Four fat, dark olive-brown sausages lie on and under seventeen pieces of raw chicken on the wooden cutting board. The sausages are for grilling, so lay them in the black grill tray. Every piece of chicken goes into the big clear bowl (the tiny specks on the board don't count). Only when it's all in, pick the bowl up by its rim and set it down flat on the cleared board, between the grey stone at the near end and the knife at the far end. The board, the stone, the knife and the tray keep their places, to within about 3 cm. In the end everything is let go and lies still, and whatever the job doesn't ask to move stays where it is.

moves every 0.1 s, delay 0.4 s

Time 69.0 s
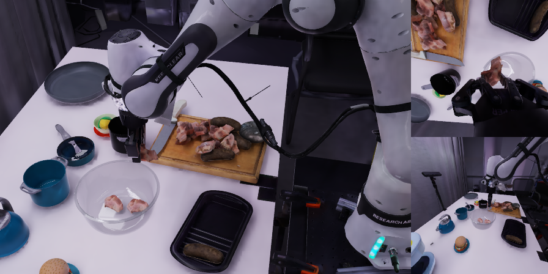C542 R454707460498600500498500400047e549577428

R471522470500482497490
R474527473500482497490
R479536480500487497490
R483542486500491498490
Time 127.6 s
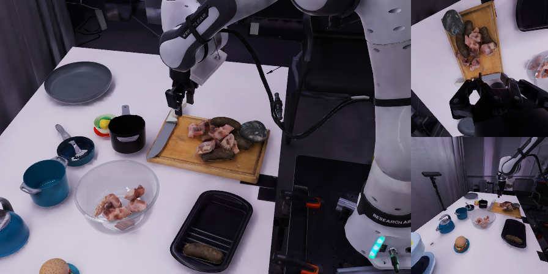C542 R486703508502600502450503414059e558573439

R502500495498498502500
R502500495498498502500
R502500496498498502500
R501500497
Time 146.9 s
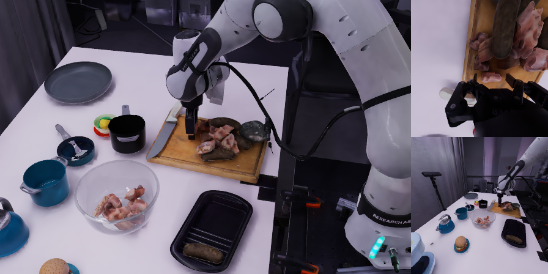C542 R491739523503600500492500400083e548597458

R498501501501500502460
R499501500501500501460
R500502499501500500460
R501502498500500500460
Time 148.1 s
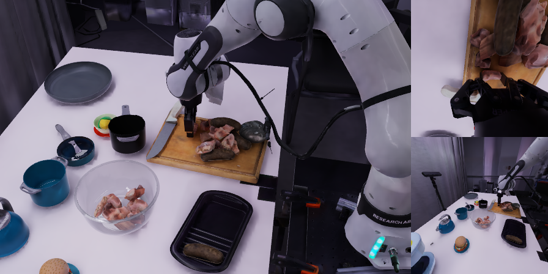C542 R489739524500600500492500400054e549597459

R501471498
R501455498
R502439496
R505428492
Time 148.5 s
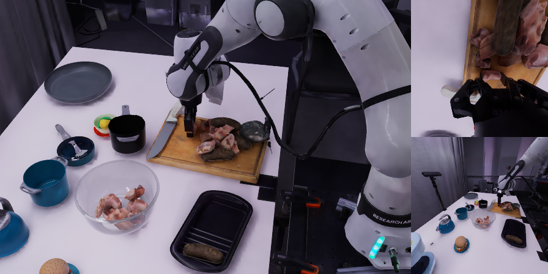C542 R489739524500600500492500400054e549596458

R504425482
R502427473498500497490
R497436461499500497490
R492445452499501496490
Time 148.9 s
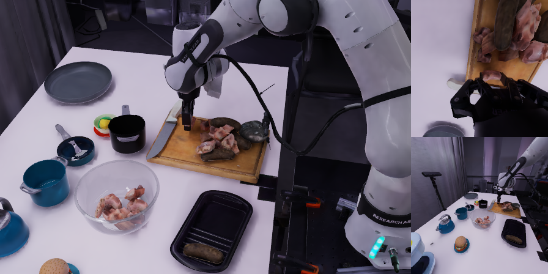C542 R486729526498600501492501400054e551591456

R498462460499502496490
R505476473499502496490
R512486486500502496490
R515491494500503496490
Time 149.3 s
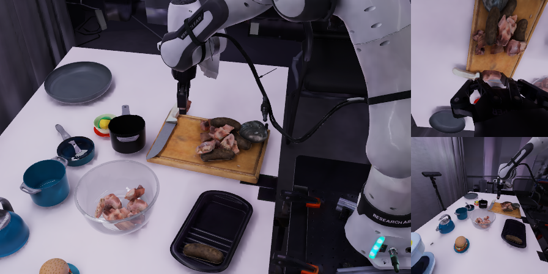C542 R482711520496600501494500400054e555582450

R514491496500503496490
R512490498500503496490
R511490498500502497490
R508491498
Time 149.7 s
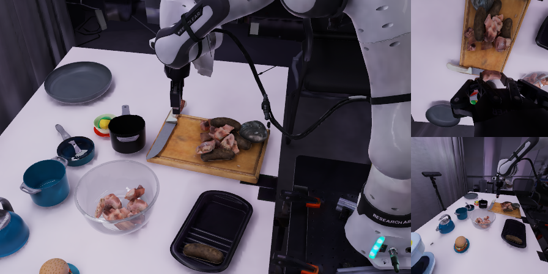C542 R480707513497600500494500400054e556578446

R505495498
R502498498
hold
R498502500
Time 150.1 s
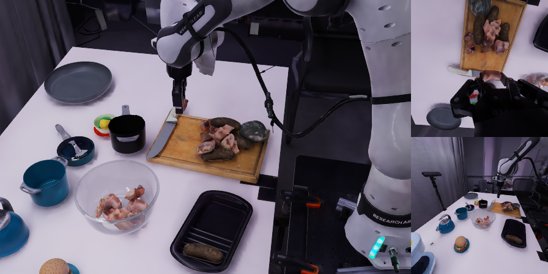C542 R483705513499600500492500400054e557577445

R498502501
R497502501
R497502501
R498502501
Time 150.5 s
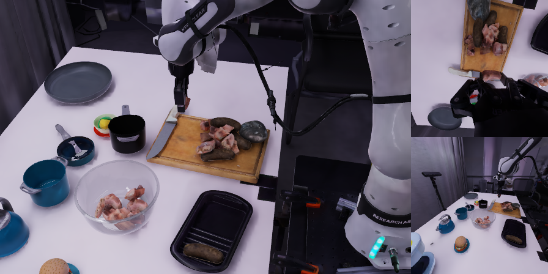C542 R484704513500600500492500400054e558576444

R498502502
R498502502
R498502502
R498502502
R498502502
R498501502
R498501502
R497500502
R498500502
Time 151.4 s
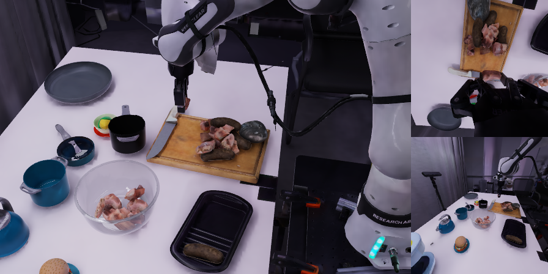C542 R484705512500600500492500400054e558576444

hold
hold
hold
hold
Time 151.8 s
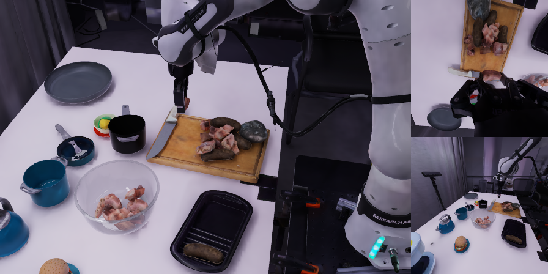C542 R483705513500600500492500400054e558577444

R493501486
R487502473
R486502469
R483502462
R484502458
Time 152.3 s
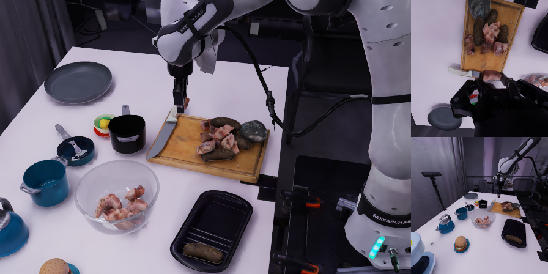C542 R483705513500600500492500400054e557577444

R483502456
R483501453
R483500453
R484499453
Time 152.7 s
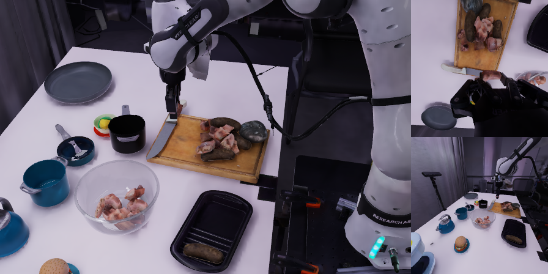C542 R477706503501600499493499400054e555577441

R485498453
R485497453
R485497453
R485497453
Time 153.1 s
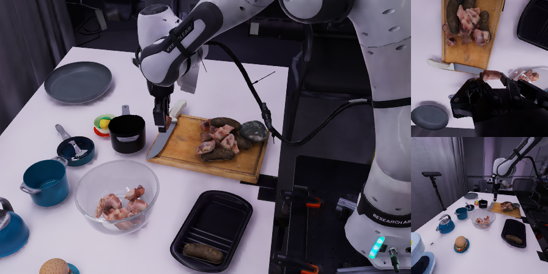C542 R469708490501600499493499400054e553577437

R485497454
R485497454
R485499455
R484500455
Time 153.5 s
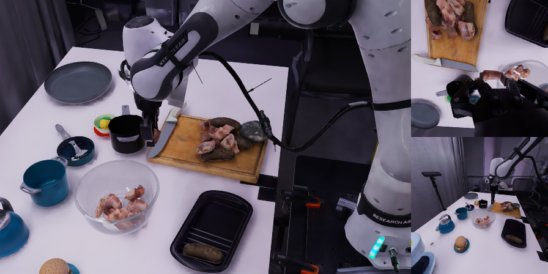C542 R463708477501600499492499400054e550577433

R484502456
R483509458
R482517460
R481522463
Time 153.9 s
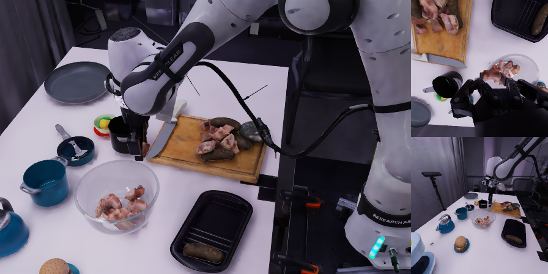C542 R457708463501600499492499400054e548577429

R483533471
R485540478
R488545484
R491549491
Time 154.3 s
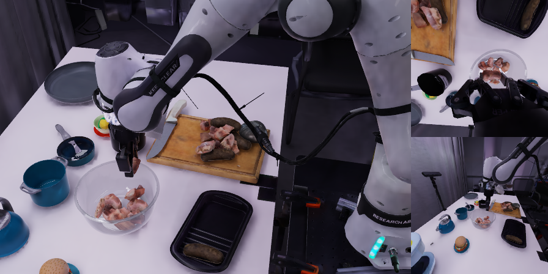C542 R452711450501600500492500400054e545579426

R493550495
R494535498
R494525499
R498521501
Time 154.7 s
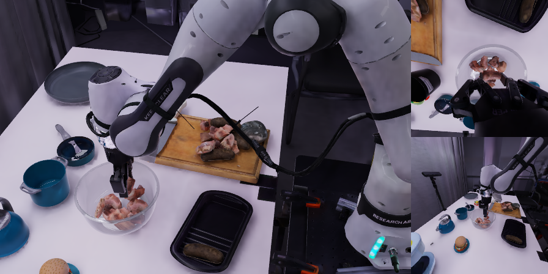C542 R449723444501600500492500400054e540584424

R500517503
R499510503
R499505503500500501515
R499505502500500501515
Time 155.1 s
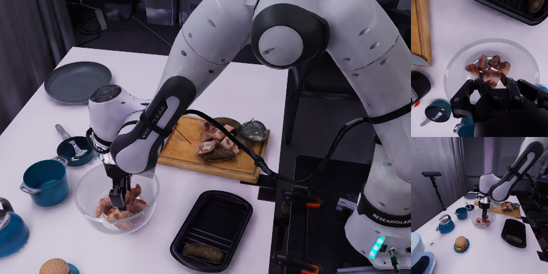C542 R448732443501600500493500400054e535590425

R499505502500500501515
R499505502500500501509
R500504502
R501503501
